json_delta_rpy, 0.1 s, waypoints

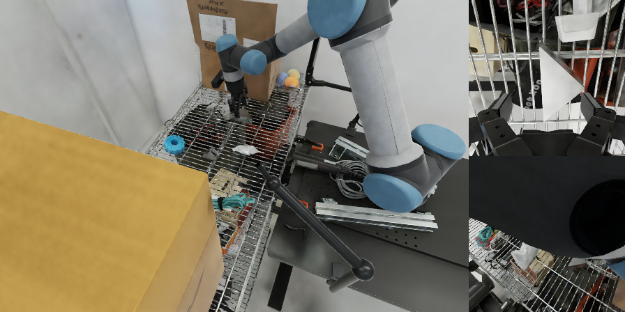R 583 -233 69, -19 -1 -98, -5 -100 2, 74. Camera 325 573 770, 22 -61 -77, -95 -33 -1

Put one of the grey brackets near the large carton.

{"arm": {"position": {"x": 1.7, "y": -4.7, "z": 0.0}, "rotation": {"roll": 0.6, "pitch": 0.6, "yaw": 0.7}, "grip": 0.88}}
